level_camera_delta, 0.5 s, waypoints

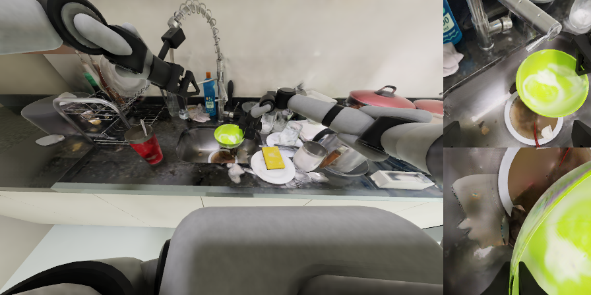R 112 409 462, -20 98 0, -95 -19 23, 5. L -106 158 414, 47 62 63, 80 0 -60, 71. Base. Camera 461, 0 72 69, 100 0 0

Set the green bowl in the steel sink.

R442601518500496501495 L500500500500500500502 B500500501
